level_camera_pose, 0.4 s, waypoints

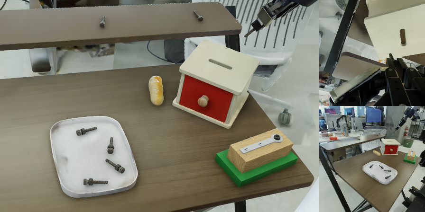R 285 465 884, -35 87 34, -68 1 -73, 13. Camera 690, 9 63 77, 99 -15 0
R571616471465587534432501427013

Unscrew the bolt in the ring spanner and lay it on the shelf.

R561620500461569561416500446000
